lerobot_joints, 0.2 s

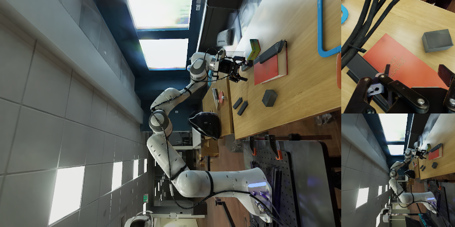R joints 17 52 -10 -85 -8 104 -20, 563 33 122, -47 -33 -82, -53 85 -4, 88. Camera 193 -828 516, 18 98 4, 0 4 -100
{"j1.pos": 16.9, "j2.pos": 52.0, "j3.pos": -9.5, "j4.pos": -84.7, "j5.pos": -7.9, "j6.pos": 104.0, "j7.pos": -19.6, "grip.pos": 100}

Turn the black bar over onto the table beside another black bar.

{"j1.pos": 20.7, "j2.pos": 59.5, "j3.pos": -10.5, "j4.pos": -73.5, "j5.pos": -16.5, "j6.pos": 96.4, "j7.pos": -25.5, "grip.pos": 99}
